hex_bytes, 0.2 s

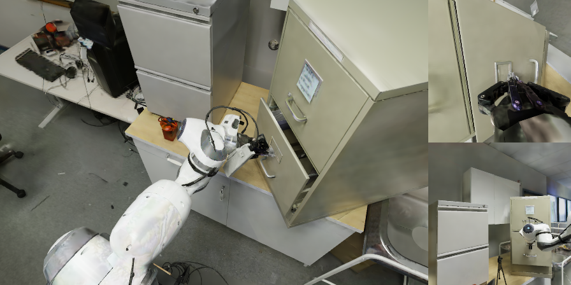R 199 783 527, 86 50 11, -50 86 -8, 0. Camera 1106, -1 81 59, 100 1 0

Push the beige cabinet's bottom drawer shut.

7FA7DF8398047EC802FFF
